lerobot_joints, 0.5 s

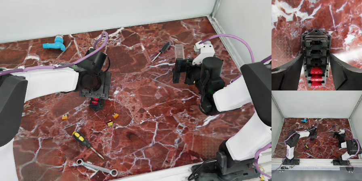R joints 1 90 18 56 1 5, 376 -295 76, 96 0 -29, 2 100 7, 90. L joints -38 116 73 -18 -9 -16, 363 50 18, 48 -17 -86, -32 -95 1, 52. Camera -118 -3 724, 55 -11 -83, -19 -98 0
{"right_j1.pos": 1.4, "right_j2.pos": 90.2, "right_j3.pos": 17.8, "right_j4.pos": 55.9, "right_j5.pos": 1.2, "right_j6.pos": 5.0, "right_grip.pos": 100, "left_j1.pos": -37.6, "left_j2.pos": 115.6, "left_j3.pos": 72.6, "left_j4.pos": -17.6, "left_j5.pos": -9.3, "left_j6.pos": -16.5, "left_grip.pos": 58}

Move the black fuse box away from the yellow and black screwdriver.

{"right_j1.pos": 1.4, "right_j2.pos": 90.2, "right_j3.pos": 17.7, "right_j4.pos": 55.9, "right_j5.pos": 1.2, "right_j6.pos": 5.0, "right_grip.pos": 100, "left_j1.pos": -39.4, "left_j2.pos": 111.0, "left_j3.pos": 79.6, "left_j4.pos": -32.8, "left_j5.pos": -9.8, "left_j6.pos": -16.6, "left_grip.pos": 12}
